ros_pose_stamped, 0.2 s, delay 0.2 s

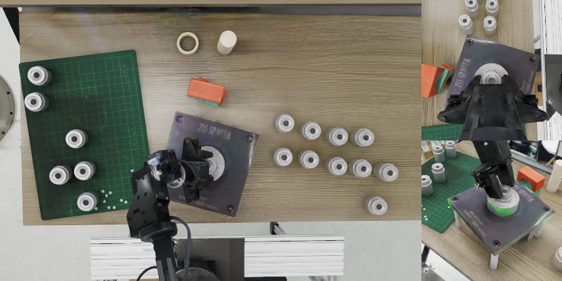R 233 -21 130, 0 -51 -86, -100 0 0, 30. Camera 311 2 866, -5 -5 -100, -1 -100 5
pose: {position: {x: 0.2330, y: -0.0209, z: 0.1298}, orientation: {x: 0.683, y: -0.682, z: 0.186, w: 0.186}}
gripper: {position: 0.0296}

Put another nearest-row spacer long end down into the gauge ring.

pose: {position: {x: 0.2350, y: -0.0217, z: 0.1335}, orientation: {x: 0.682, y: -0.683, z: 0.185, w: 0.186}}
gripper: {position: 0.0441}
